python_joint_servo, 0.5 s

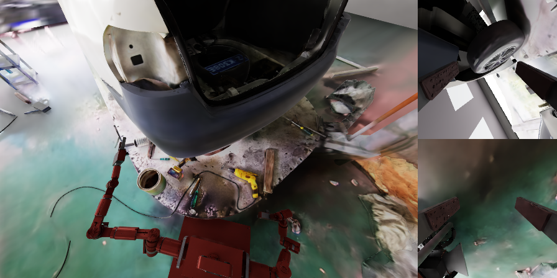R joints 140 -59 -101 -102 50 140 25, 376 -400 -307, 2 2 -100, 2 -100 -2, 94. L joints -137 13 136 -89 36 9 -3, 588 794 238, 95 28 14, -8 66 -75, 94. Torso joints 0. Base. Head 0 12. Camera 196 51 1093, 53 12 -84, 21 -98 -1
right.servo_j([2.441, -1.031, -1.762, -1.773, 0.880, 2.441, 0.436])
right.gripper.move(0.094)
left.servo_j([-2.385, 0.224, 2.368, -1.552, 0.633, 0.157, -0.061])
left.gripper.move(0.094)
torso.move(0.000)
base.move(0.000, 0.000, 0.000)
head.move(0.000, 0.202)

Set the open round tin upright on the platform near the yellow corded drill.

base.move(0.017, -0.001, -0.006)
